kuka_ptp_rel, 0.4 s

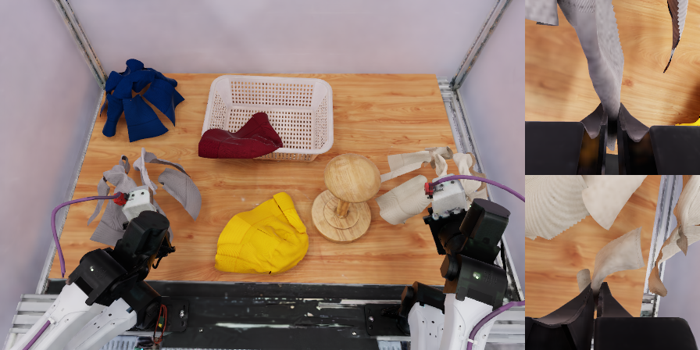R joints -20 24 38 -53 -8 -37, 166 -364 163, 77 -14 -63, 16 -91 39, 6. L joints -38 22 29 -52 -31 -38, 163 264 116, 78 4 -62, 16 -98 15, 7. Camera -170 13 951, 51 3 -86, 2 -100 -2

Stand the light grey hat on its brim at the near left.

R: PTP_REL {A1 -0.48, A2 -0.23, A3 0.03, A4 -0.10, A5 -0.86, A6 -0.31}
R: GRIP(0.0)
L: PTP_REL {A1 -2.26, A2 -0.54, A3 -1.11, A4 -1.12, A5 -1.06, A6 -2.53}
L: GRIP(0.0)
